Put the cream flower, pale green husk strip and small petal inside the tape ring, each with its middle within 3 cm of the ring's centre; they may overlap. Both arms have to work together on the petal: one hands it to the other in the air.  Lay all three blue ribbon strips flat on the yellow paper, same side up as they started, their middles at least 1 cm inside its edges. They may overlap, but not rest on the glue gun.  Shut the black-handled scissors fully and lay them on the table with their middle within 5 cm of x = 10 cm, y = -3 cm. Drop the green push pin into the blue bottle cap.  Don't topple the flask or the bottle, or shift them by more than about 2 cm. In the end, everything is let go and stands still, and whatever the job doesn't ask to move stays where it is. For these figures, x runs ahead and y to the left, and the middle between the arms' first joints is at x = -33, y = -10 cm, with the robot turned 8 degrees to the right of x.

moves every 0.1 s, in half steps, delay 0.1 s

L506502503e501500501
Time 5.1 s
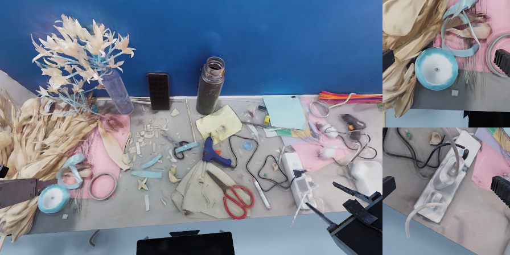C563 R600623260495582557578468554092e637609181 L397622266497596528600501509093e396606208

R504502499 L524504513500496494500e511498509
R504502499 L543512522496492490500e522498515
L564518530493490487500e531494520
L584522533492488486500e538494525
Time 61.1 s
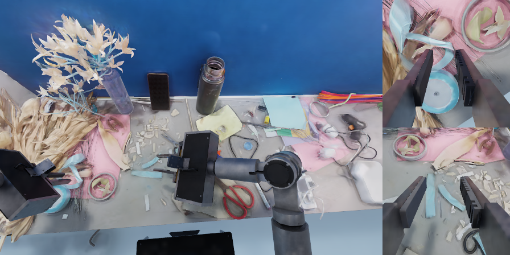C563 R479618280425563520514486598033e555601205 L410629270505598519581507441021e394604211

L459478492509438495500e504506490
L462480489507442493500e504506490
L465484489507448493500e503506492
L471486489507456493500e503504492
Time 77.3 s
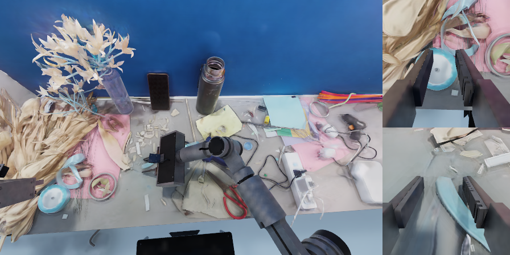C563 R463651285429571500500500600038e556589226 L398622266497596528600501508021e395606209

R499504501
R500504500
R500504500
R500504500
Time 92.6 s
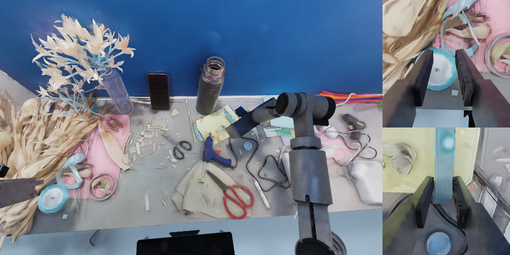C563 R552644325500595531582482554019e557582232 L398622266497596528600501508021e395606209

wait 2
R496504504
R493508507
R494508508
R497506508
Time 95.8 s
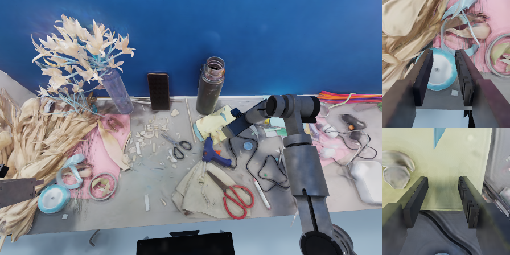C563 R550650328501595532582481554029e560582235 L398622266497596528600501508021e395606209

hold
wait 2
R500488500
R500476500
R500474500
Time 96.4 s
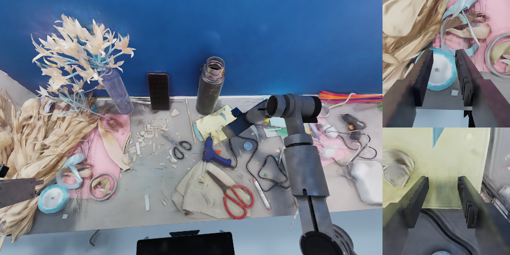C563 R550649328501595531582482554028e560582235 L398622266497596528600501508021e395606209

R499480501
R500492500
hold
hold
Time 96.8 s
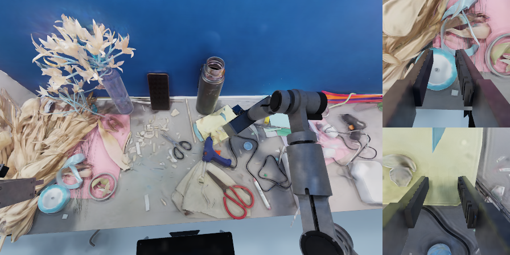C563 R550646328500595531582482554028e559581235 L398622266497596528600501508021e395606209

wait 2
R479496498e499496501
R429490490498502507500e493488504
R382488475494506514500e486482505
R359490457490510515500e483476508
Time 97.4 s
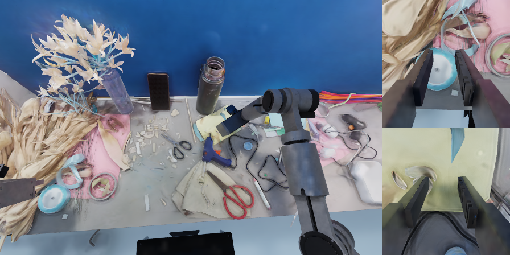C563 R540645326498595530584485553028e558580235 L398622266497596528600501508021e395606209

R377498446488512511500e484476507
R409506446489512505500e487482504
R447506462491508503500e491488503
R481502485e496494501
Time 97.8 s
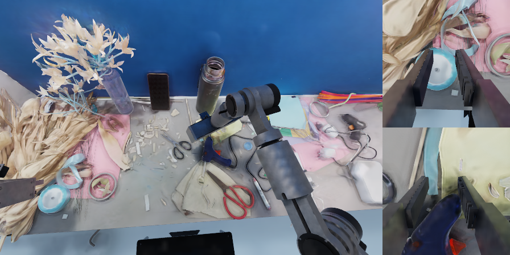C563 R517645316493597523589496546028e555575237 L398622266497596528600501508021e395606209

hold
hold
hold
hold
R500506503500496500492
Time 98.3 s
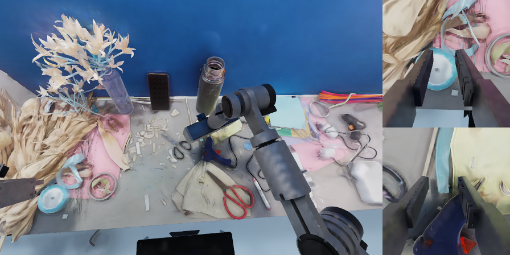C563 R515645315493597522589496545028e555575237 L398622266497596528600501508021e395606209

R500510503500492500492
R500508503500494500495
R499506501
R499508501500496500500
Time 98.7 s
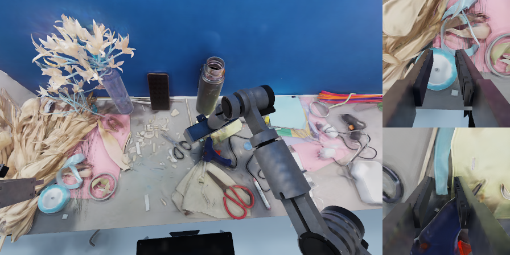C563 R515646315493597522587496549021e555575237 L398622266497596528600501508021e395606209

R499508501
R499508501
R499506501500498500500
R499504501
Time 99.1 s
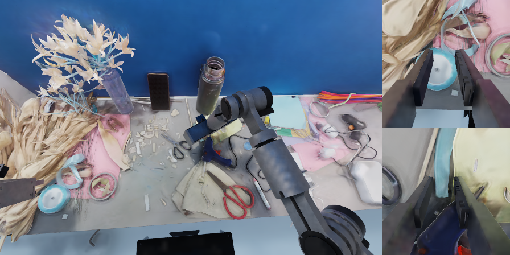C563 R515648315492597522586496550021e556575238 L398622266497596528600501508021e395606209

R499506501
R500506500
R500504500
R500504500500498500500
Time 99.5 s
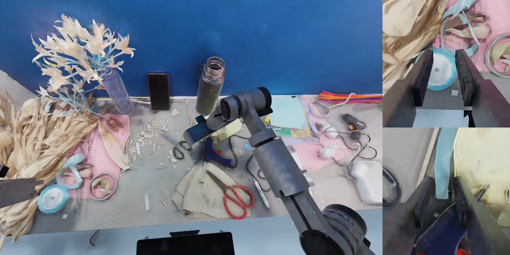C563 R515649316492597522586496551020e556574238 L398622266497596528600501508021e395606209

R501504501
R500504500
R499504501
R499506501
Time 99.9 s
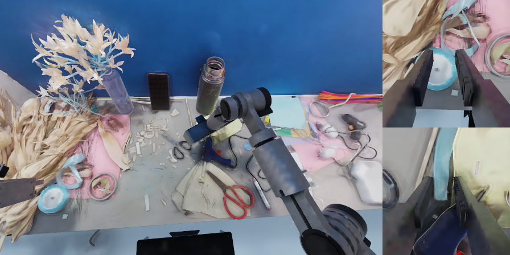C563 R515650316492597522586496552020e556574238 L398622266497596528600501508021e395606209

R500506500
R500504500
R500504500
hold
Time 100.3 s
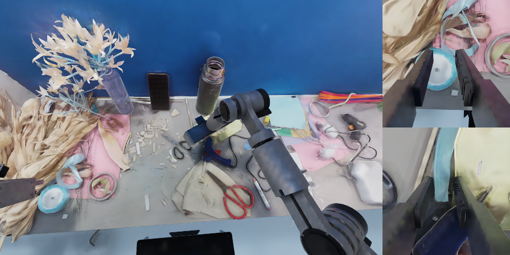C563 R515651316492597522585496552020e557574238 L398622266497596528600501508021e395606209

hold
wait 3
R501502499
R502504496
R500504494
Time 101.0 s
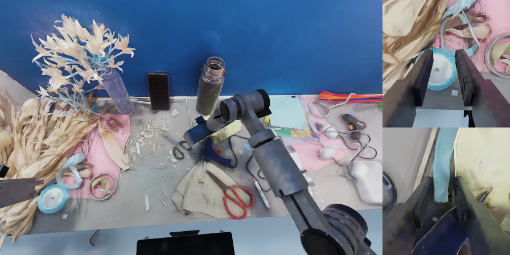C563 R515651316492597522586496551020e557575238 L398622266497596528600501508021e395606209

hold
R499502499
R500504500
R501504499
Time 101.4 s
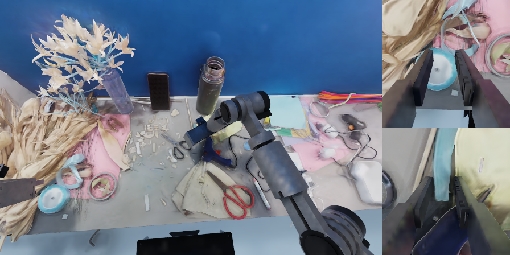C563 R515652315492597522586496551020e557575238 L398622266497596528600501508021e395606209

hold
R499504499
R500506500
R500506500
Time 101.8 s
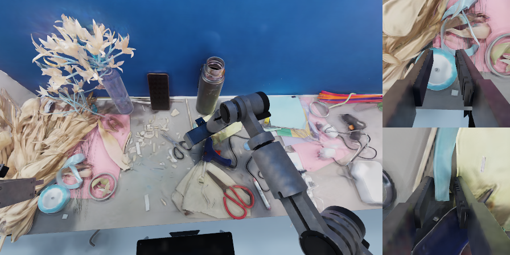C563 R515652315492597522586496551020e557576238 L398622266497596528600501508021e395606209

hold
hold
hold
hold
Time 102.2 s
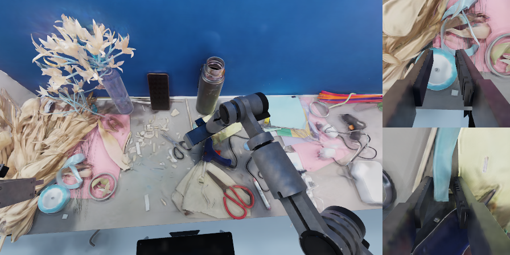C563 R515653315491597521586496552020e557576238 L398622266497596528600501508021e395606209

hold
R500500500500500500480
R500500500500500500480
R500500500500500500483
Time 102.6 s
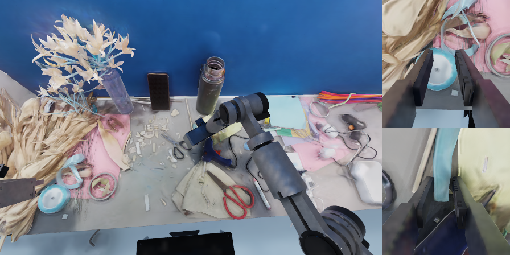C563 R515653315491597522586496552018e557576238 L398622266497596528600501508021e395606209

R500500500500500500483
R500500500500500500483
R500488500
R500476500
R500472500
R500472500
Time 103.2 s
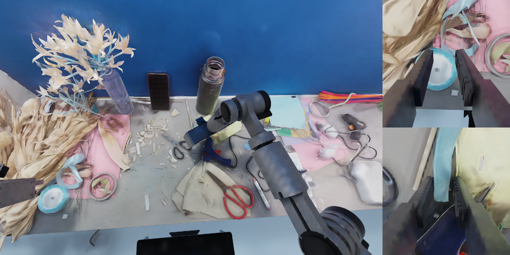C563 R515650315492597521586496551018e556576237 L398622266497596528600501508021e395606209

R500472500
R500472500
R500472500
R500470500
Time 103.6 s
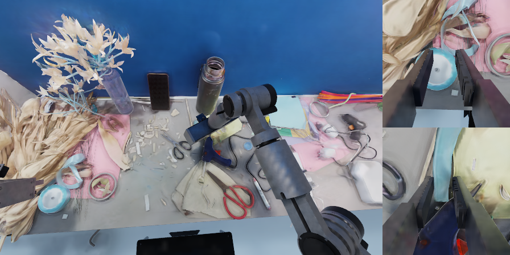C563 R515645315492597521586496551018e555575237 L398622266497596528600501508021e395606209

R500482500
R500496500
hold
hold
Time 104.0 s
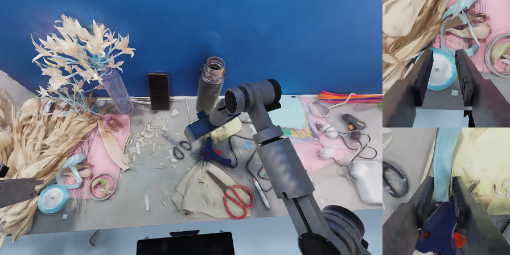C563 R515641315492597522586496551018e555574238 L398622266497596528600501508021e395606209

R510502504500498500490e506502503
R541506519499492499490e522506512
R578512533497486500490e542510524
R611514543497484500490e559516527
R629512545499484501490e569518528
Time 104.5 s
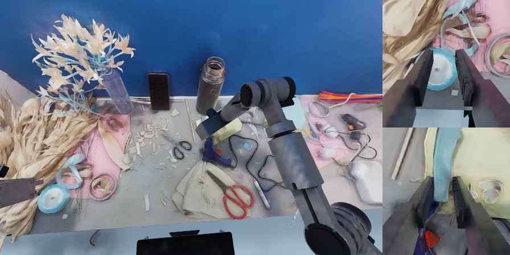C563 R526643320490598520581496559018e561575240 L398622266497596528600501508021e395606209

R631510541501482501490e572518526
R626508537501482501490e570514521
R603504526501486501490e558508517
R565502516501494499490e535506508
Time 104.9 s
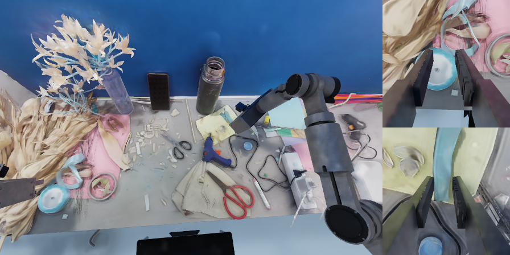C563 R553645328487597519572496569018e574579245 L398622266497596528600501508021e395606209

R525502506e513502502
R506500500
hold
hold
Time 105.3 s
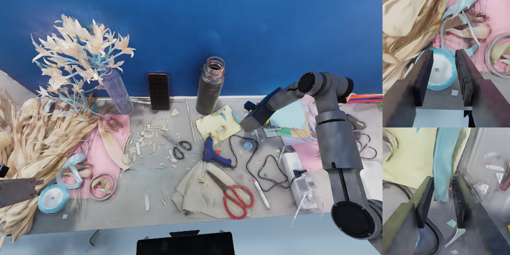C563 R558645330487597519571496570018e578579246 L398622266497596528600501508021e395606209

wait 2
R496504504
R493506507
R493508507
R494504508
R496504507
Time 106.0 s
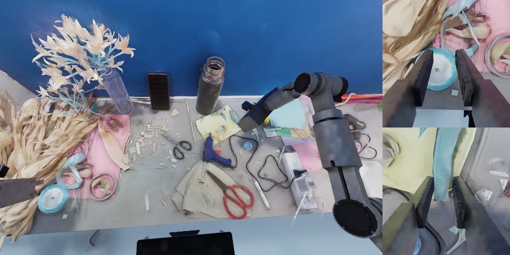C563 R556646331487597519571496571018e578578247 L398622266497596528600501508021e395606209

R497506506
R497506506
R497506506
R497504506
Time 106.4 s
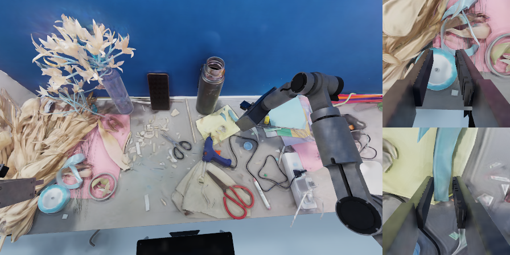C563 R556647332487597519571496571018e579576248 L398622266497596528600501508021e395606209

R497504503
R499502501
R500504503
R501504501
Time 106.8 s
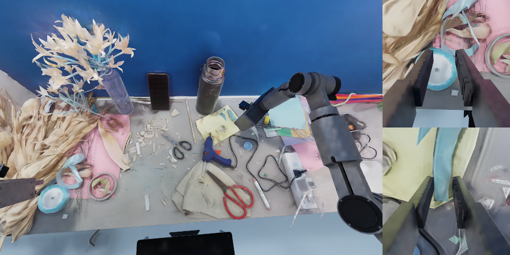C563 R555648332487597519571496571018e579575249 L398622266497596528600501508021e395606209

R500504500
R500506500
R501506501
R500504500
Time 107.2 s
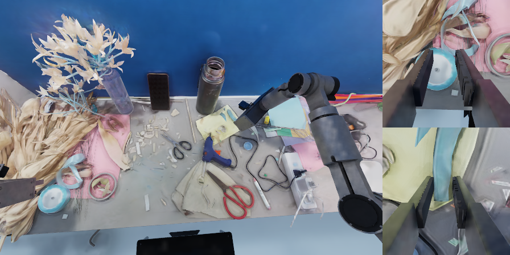C563 R555649333487597519571496571018e579575249 L398622266497596528600501508021e395606209

R500504500
R499506501
R499506501
R500504500
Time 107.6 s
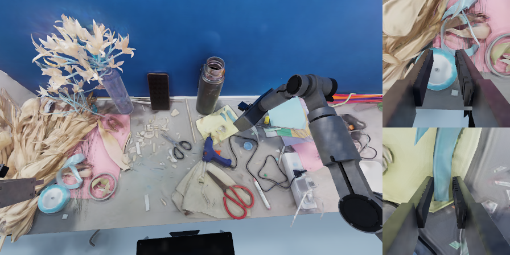C563 R555650332487597519571496571018e579575249 L398622266497596528600501508021e395606209

R501502501
hold
hold
hold
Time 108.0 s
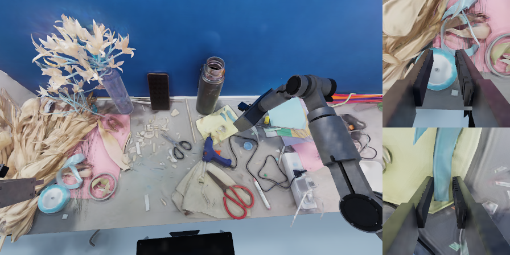C563 R555651333487597519571496571018e580575249 L398622266497596528600501508021e395606209

hold
R500500500500502500514
R500500500500502500509
R500500500500500500505
hold
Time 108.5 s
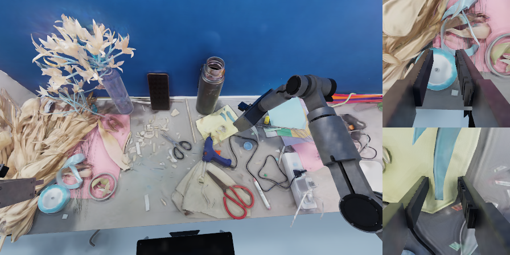C563 R555651333487597519571496570028e580575249 L398622266497596528600501508021e395606209

hold
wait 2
R500488500
R500476500
R500472500
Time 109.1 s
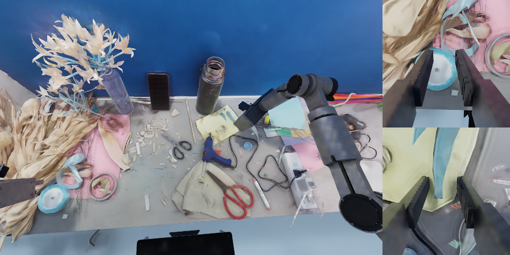C563 R555649333487597519571496570027e580575249 L398622266497596528600501508021e395606209

R500482500
R500492500
hold
hold
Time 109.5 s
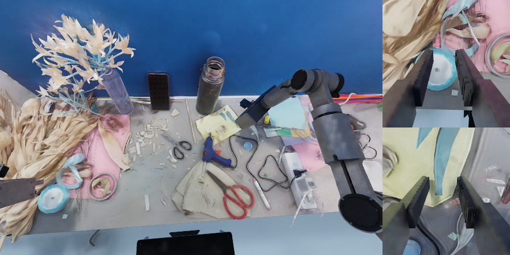C563 R555646333487597519572496570027e579575249 L398622266497596528600501508021e395606209

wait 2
R497500500e500504497
R486498500504504502500e495512491
R467496501507506502500e489526483
R448498495508506503500e485530478
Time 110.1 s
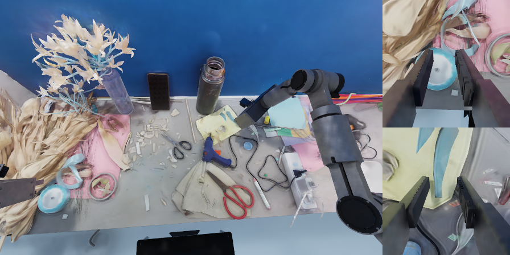C563 R554645333487597521573495568027e578576248 L398622266497596528600501508021e395606209

R425496488513506505500e484538471
R400498474513502507500e484544466
R379498455511496509500e482544464
R366498435508492511500e482542461
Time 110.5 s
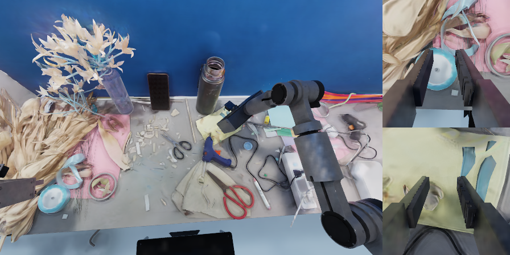C563 R536644329484594530575492565027e575584242 L398622266497596528600501508021e395606209

R359504413504488513500e485540461
R366508401501486513500e488536464
R385510403498486513500e492530469
R414510416497488508500e495520477
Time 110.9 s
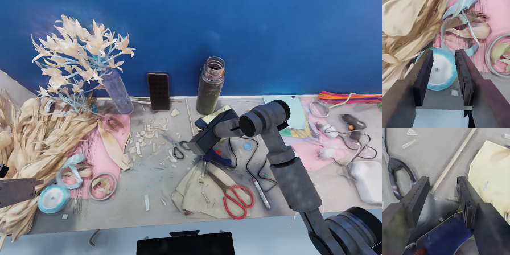C563 R508644312473591531570497571027e572591235 L398622266497596528600501508021e395606209

R450506445497492506500e496512487
R479502478e497504494
R496502496
hold
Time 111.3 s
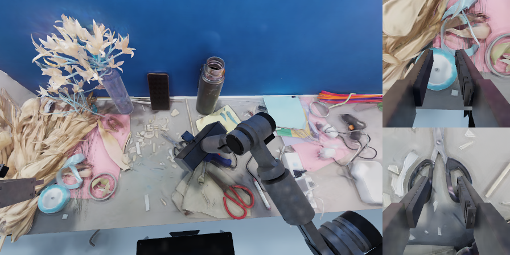C563 R499645302468590528567501574027e571594232 L398622266497596528600501508021e395606209

hold
hold
R499506499500496500540
R497510497500492500540
R499508499500494500540
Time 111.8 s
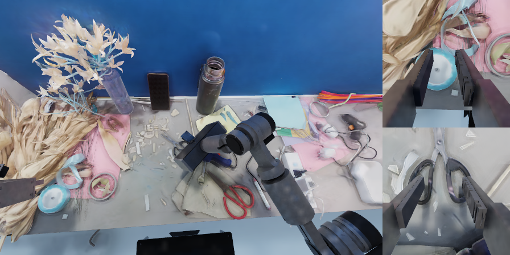C563 R498646302467590528565500576043e571594232 L398622266497596528600501508021e395606209

R499508499500496500540
R499510499500496500528
R499510499500496500515
R499508499
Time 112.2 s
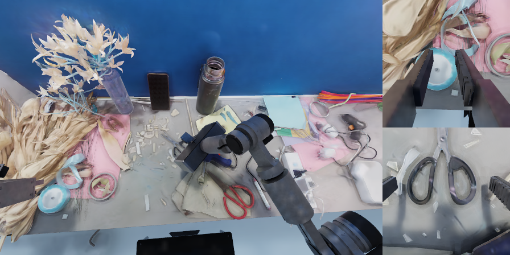C563 R498648302466590527563500578090e571594232 L398622266497596528600501508021e395606209

R499508499500498500500
R500506500
R500504500
R500504500
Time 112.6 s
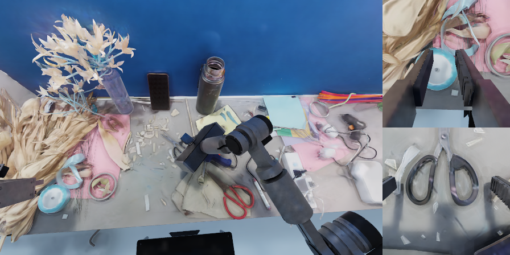C563 R498649302466590526562500579091e572594232 L398622266497596528600501508021e395606209

R500506500
R500506500
R500506500
R499506499e490502493
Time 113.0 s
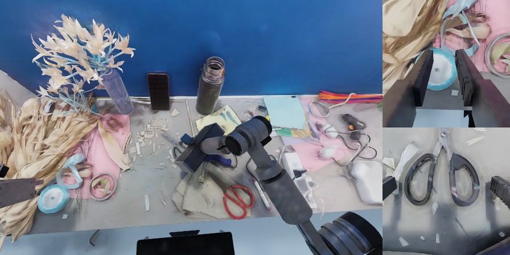C563 R498650302466590526562500579091e571595232 L398622266497596528600501508021e395606209

R499504499e490502493
R499504499
R501506501500498500500
R500506500
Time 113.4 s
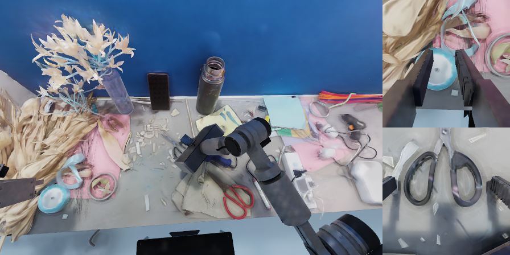C563 R498651302466590526561500579091e571595231 L398622266497596528600501508021e395606209

R500504500
R500504500
hold
hold
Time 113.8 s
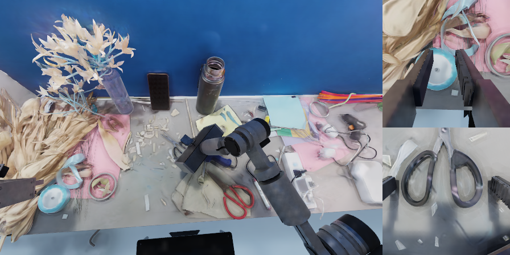C563 R498652302466590526561500579091e571595231 L398622266497596528600501508021e395606209

hold
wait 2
R500502500500500500460
R499502499500500500460
R500500500500500500460
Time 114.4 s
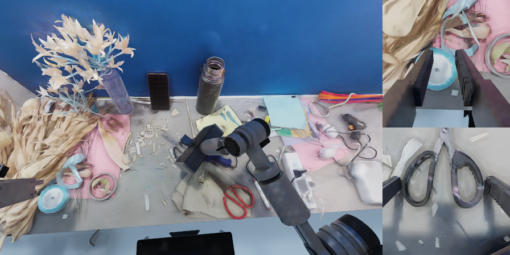C563 R498652302466590526561501579075e571595231 L398622266497596528600501508021e395606209

R500500500500500500460
R500500500500500500460
R500500500500500500460
R500500500500500500460
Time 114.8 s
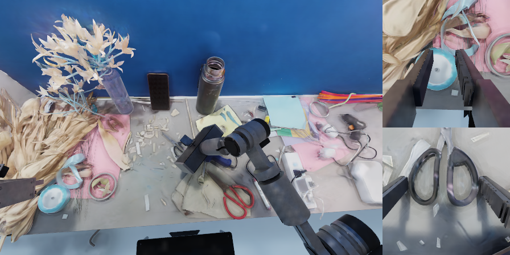C563 R497652301465590526561501579068e571595231 L398622266497596528600501508021e395606209

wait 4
R500488500
R500476500
R501472499
R500472500
